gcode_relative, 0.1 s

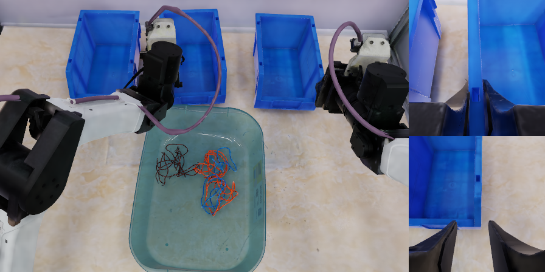R 452 -284 146, 93 2 -36, 0 -100 -6, 40. L 552 81 83, 94 4 -33, 5 -100 1, 11. Camera -3 4 725, 49 -3 -87, 0 -100 3

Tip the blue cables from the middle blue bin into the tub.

T1 G91 G1 X0.0 Y0.0 Z0.0 A0.0 B0.0 C0.0 S40.0
T2 G91 G1 X0.3 Y0.2 Z-0.1 A-0.2 B0.2 C-0.1 S0.0
